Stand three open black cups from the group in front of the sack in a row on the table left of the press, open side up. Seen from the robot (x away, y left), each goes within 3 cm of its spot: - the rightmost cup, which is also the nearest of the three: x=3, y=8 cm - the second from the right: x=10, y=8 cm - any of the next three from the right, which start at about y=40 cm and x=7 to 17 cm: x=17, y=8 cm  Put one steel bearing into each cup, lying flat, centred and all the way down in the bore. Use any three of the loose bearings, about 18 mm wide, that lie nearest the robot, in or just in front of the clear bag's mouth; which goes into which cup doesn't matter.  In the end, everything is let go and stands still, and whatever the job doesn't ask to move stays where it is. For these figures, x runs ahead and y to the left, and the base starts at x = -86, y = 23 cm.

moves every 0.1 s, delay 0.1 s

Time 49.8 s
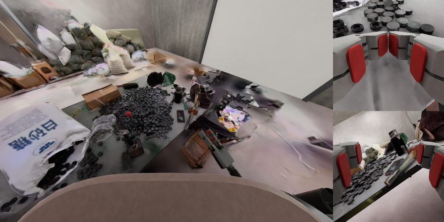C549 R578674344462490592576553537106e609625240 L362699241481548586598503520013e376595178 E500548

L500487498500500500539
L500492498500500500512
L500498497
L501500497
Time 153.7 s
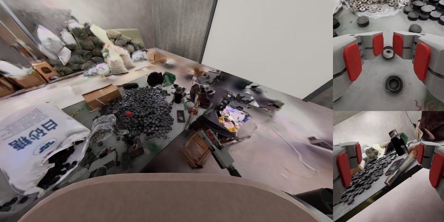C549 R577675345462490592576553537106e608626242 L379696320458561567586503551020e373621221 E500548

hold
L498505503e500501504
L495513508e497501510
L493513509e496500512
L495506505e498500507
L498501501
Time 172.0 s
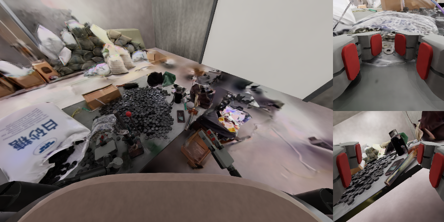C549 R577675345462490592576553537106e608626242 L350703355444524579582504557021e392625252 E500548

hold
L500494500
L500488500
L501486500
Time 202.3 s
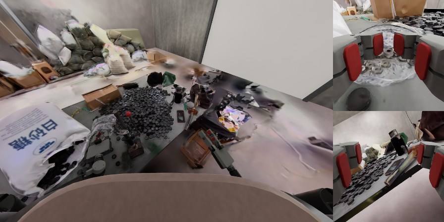C549 R577675345462490592576553537106e608626242 L352692354454525585588505546021e375623231 E500548

L553514457493511500500e492494465
L563516443491513499500e492491458
L568513431489513497500e490485453
L564508424487511495500e490481453
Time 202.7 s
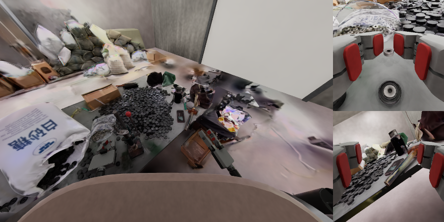C549 R577675345462490592576553537106e608626242 L376697334469536588595509530021e372620217 E500548

L557503423487509494500e490478456
L546500430488506494500e492478463
L534497440489504495500e494479470
L522496454491502495500e495482477
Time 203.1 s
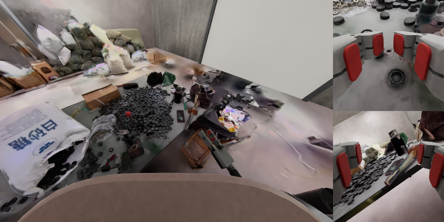C549 R577675345462490592576553537106e608626242 L398698304483553583598506517021e368611200 E500548

L512498471494501497500e497488486
L504499489e499496495
L501500498
hold
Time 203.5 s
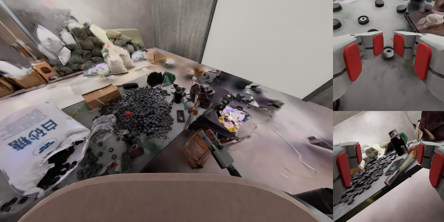C549 R577675345462490592576553537106e608626242 L403697294486559579599503515021e367607195 E500548

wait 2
L499504503e501503503
L497512509e500507510
L496513510e500508512
L497506506e500505506
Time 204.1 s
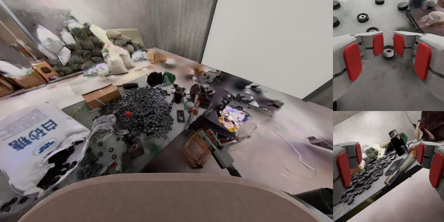C549 R577675345462490592576553537106e608626242 L402700295486560579599503515021e367608197 E500548

L500501502
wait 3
L500501501
L500502501
L500502501
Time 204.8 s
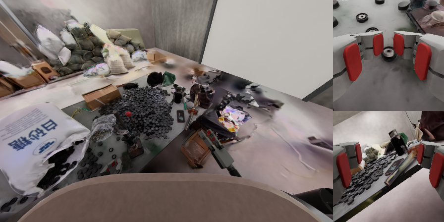C549 R577675345462490592576553537106e608626242 L402700297486560579599503515021e367609198 E500548

L500503501
L500502501e505500494
L501502501e506499493
L500503500
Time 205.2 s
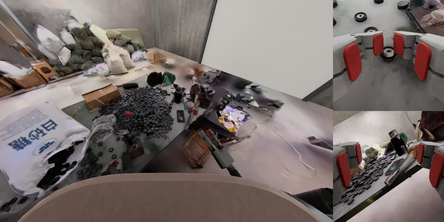C549 R577675345462490592576553537106e608626242 L402701297486559579599503515021e368609197 E500548

L500502501
L500502501
L499502501
L499501502
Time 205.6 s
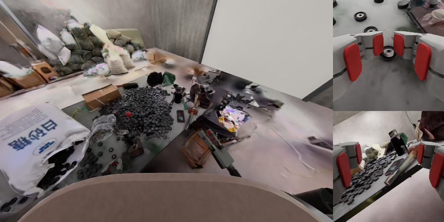C549 R577675345462490592576553537106e608626242 L402702298486559579599503515021e369609197 E500548

L500500502
hold
hold
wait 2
L500500500500500500507
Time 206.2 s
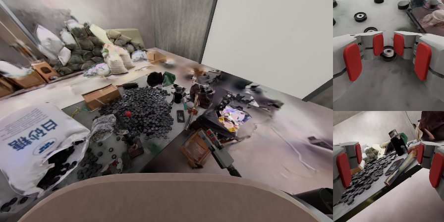C549 R577675345462490592576553537106e608626242 L402702298486559579599503515021e369610197 E500548

L500500500500500500507
hold
hold
L500498500
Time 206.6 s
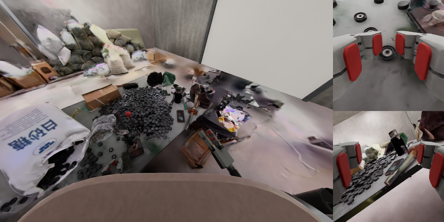C549 R577675345462490592576553537106e608626242 L402702298486559579599503515027e368610197 E500548

L500496500
L500493500500500500540
L500491500500500500540
L500489500500500500540
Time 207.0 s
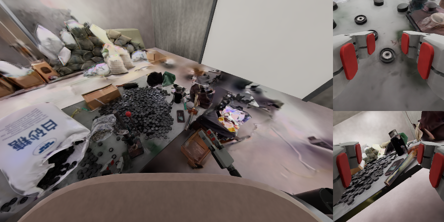C549 R577675345462490592576553537106e608626242 L402700299486559579599503515060e368609197 E500548

L500487500500500500540
L500488499500500500522
L500494499500500500505e501496494
Le503498495
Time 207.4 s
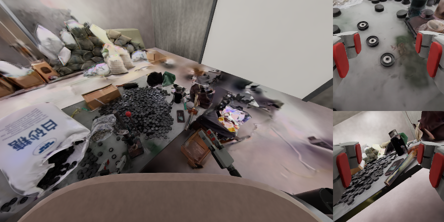C549 R577675345462490592576553537106e608626242 L402695298486559579599503515106e367607195 E500548

hold
hold
hold
L501499498500499499500e505500495
L506497492501496498500e518499485
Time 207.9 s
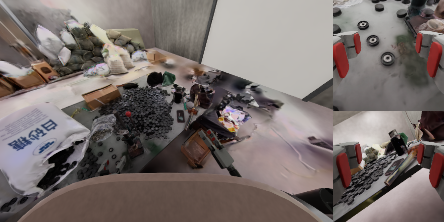C549 R577675345462490592576553537106e608626242 L402695298486560579599503515106e369607193 E500548

L510494485502492498500e536497473
L512491480501489499500e550493466
L510487479501488499500e558487466
L507484481501488501500e560482470
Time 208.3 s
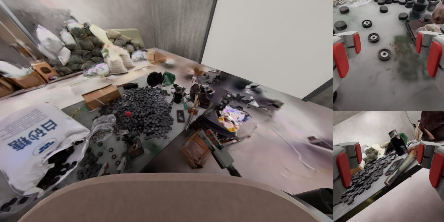C549 R577675345462490592576553537106e608626242 L405691292477557579596501527106e383604183 E500548

L502485483500488502500e557481479
L499488489500490502500e546484487
L498492493500494502500e528489493
L499498497e511496498
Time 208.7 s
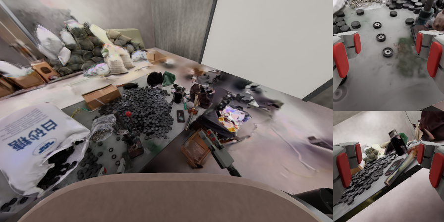C549 R577675345462490592576553537106e608626242 L406685287464556575591504541106e404597174 E500548

hold
hold
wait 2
L499500501500500500460
L498500501500500500460
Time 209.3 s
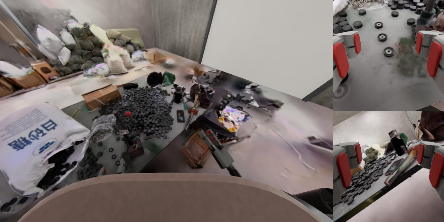C549 R577675345462490592576553537106e608626242 L406684286463556574591504542086e406596174 E500548

L498500501500500500488
L498500502500500500487
L498500502e506496498
L498500502e507495497
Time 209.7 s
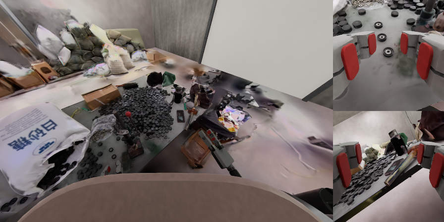C549 R577675345462490592576553537106e608626242 L406684287464556574591503542052e406596174 E500548

L498501500
hold
hold
hold
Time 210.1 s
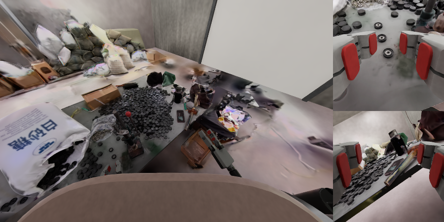C549 R577675345462490592576553537106e608626242 L406684287463556574591503542050e407595173 E500548

hold
hold
L499502501e497503501
L496506506500499499500e491511506
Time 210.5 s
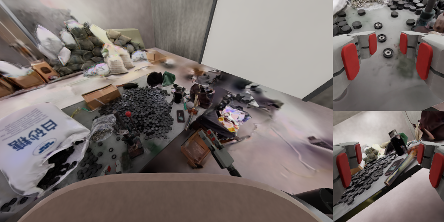C549 R577675345462490592576553537106e608626242 L406685287464556574591503542050e407596174 E500548

L491511512501498498500e483520513
L486516519501498497500e476527520
L481517526500498498500e471531527
L476517531500498499500e467534535
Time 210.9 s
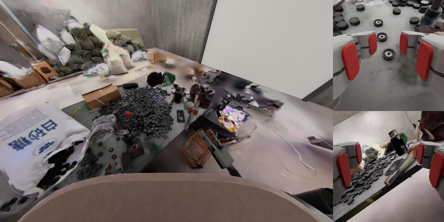C549 R577675345462490592576553537106e608626242 L402691293464558573590500544049e400604180 E500548

L474515537500498499500e464532541
L469512538e465526545
L465506541500498501500e466521546
L466501536499497502500e472516545
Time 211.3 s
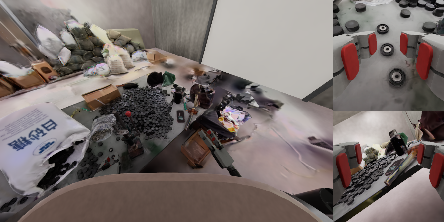C549 R577675345462490592576553537106e608626242 L389697307462559571588500547049e386616197 E500548

L472498532499497501500e476510539
L478495526e482505530
L486496515500499501500e489502518
L494498506e497502508
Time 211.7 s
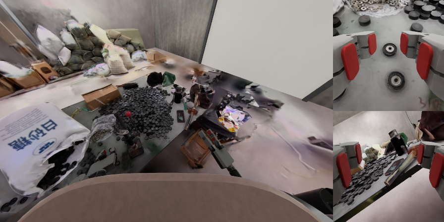C549 R577675345462490592576553537106e608626242 L378697319458559569586503550050e376620212 E500548

L499500502
hold
hold
hold
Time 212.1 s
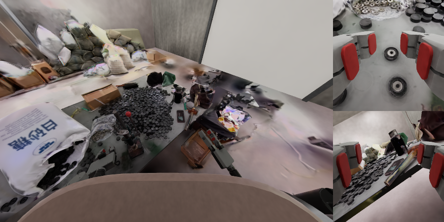C549 R577675345462490592576553537106e608626242 L377696320457559569586503551050e375621213 E500548

hold
hold
hold
hold
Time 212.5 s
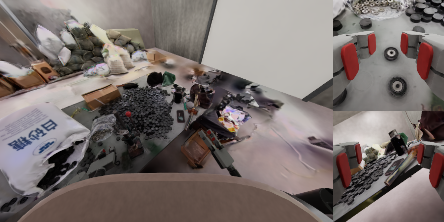C549 R577675345462490592576553537106e608626242 L377696320457559569586503551051e375621213 E500548

hold
hold
hold
hold
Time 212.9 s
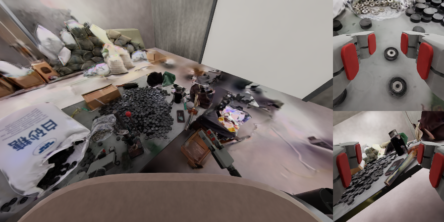C549 R577675345462490592576553537106e608626242 L377696320457559569586503551051e375621213 E500548

hold
hold
hold
hold
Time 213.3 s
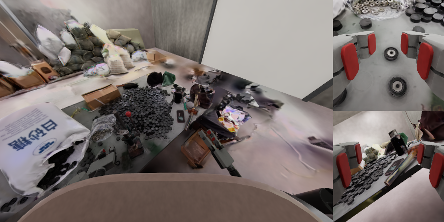C549 R577675345462490592576553537106e608626242 L377696320457559569586503551052e375621213 E500548

hold
hold
hold
hold
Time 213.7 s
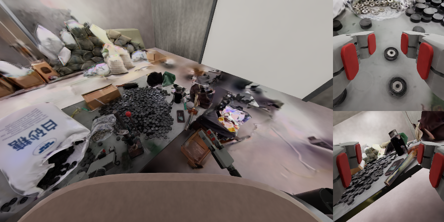C549 R577675345462490592576553537106e608626242 L377696320457559569586503551053e375621213 E500548

hold
hold
hold
L498503502e499500502
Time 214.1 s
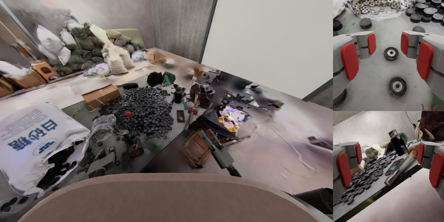C549 R577675345462490592576553537106e608626242 L377696320457559569586503551052e375621214 E500548

L493510504e495500507
L491511505e494500508
L495506503e497500505
hold
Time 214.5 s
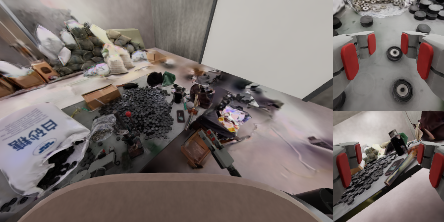C549 R577675345462490592576553537106e608626242 L374700321457559568586503551053e374620215 E500548

hold
hold
hold
hold
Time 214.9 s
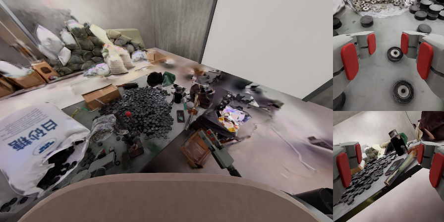C549 R577675345462490592576553537106e608626242 L374700321457559568586503551053e374620216 E500548

hold
hold
hold
hold
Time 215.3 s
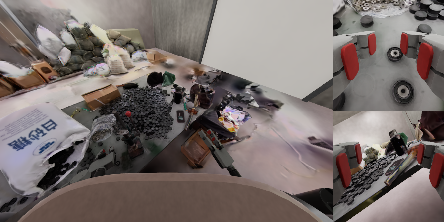C549 R577675345462490592576553537106e608626242 L374700321457559568586503551052e374620216 E500548

hold
hold
hold
hold
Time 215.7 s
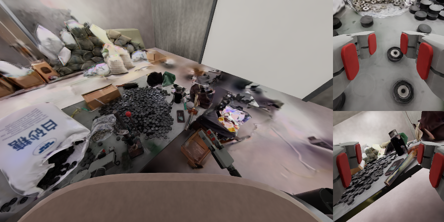C549 R577675345462490592576553537106e608626242 L374700321457559568586503551052e374620216 E500548

hold
hold
hold
hold
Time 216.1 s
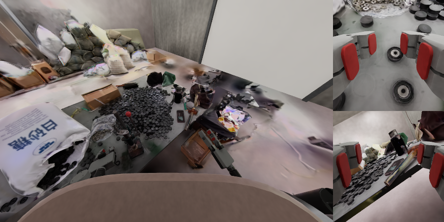C549 R577675345462490592576553537106e608626242 L374700321457559568586503551052e374620216 E500548

hold
hold
hold
hold
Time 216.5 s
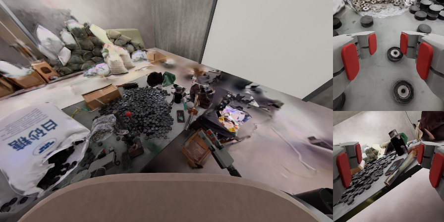C549 R577675345462490592576553537106e608626242 L374700321457559568586503551051e374620216 E500548

hold
hold
hold
hold
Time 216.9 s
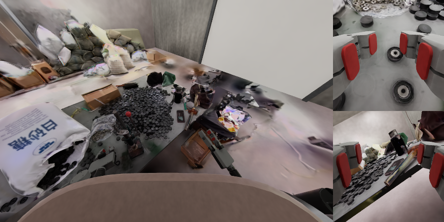C549 R577675345462490592576553537106e608626242 L374700321457559568586503551050e374620216 E500548

hold
hold
hold
hold
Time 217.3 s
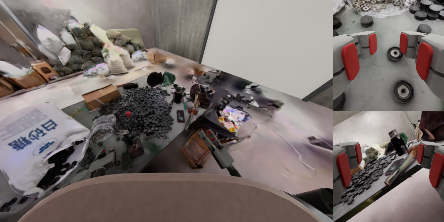C549 R577675345462490592576553537106e608626242 L374700321457559568586503551050e374620216 E500548

hold
hold
hold
hold
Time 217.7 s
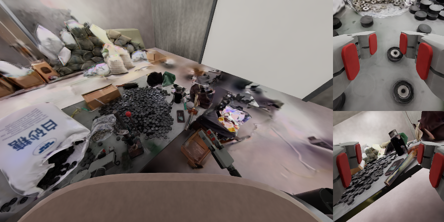C549 R577675345462490592576553537106e608626242 L374700321457559568586503551050e374620216 E500548

hold
hold
hold
hold
